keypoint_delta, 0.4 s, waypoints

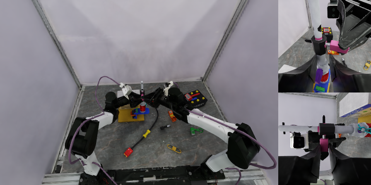R 24 604 483, -75 20 63, 26 97 0, 19. L 7 644 516, 93 -12 34, 34 -2 -94, 31. Camera 893, -1 76 66, 100 2 0

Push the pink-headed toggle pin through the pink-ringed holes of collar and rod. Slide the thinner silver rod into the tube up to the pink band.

R501497509507524501499486501 L501499500498501502502501494
